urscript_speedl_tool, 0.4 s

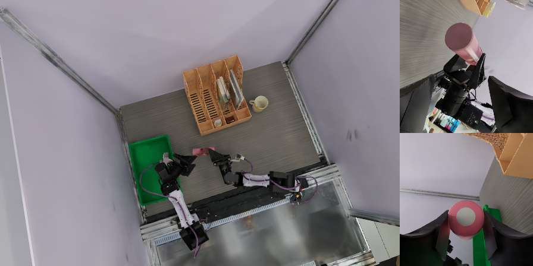R 72 1355 181, -32 0 95, 18 98 6, 44. L -30 1337 124, 54 46 71, 8 -87 49, 75. Camera 1534, 0 98 20, 100 0 0

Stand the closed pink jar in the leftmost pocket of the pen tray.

speedl(in_tool([0.019, -0.012, 0.058, 0.02, -0.24, -0.67]), a=5) # right
rq_move(255) # right
speedl(in_tool([0.000, -0.008, -0.043, 0.20, 0.23, 0.62]), a=5) # left
rq_move(41) # left
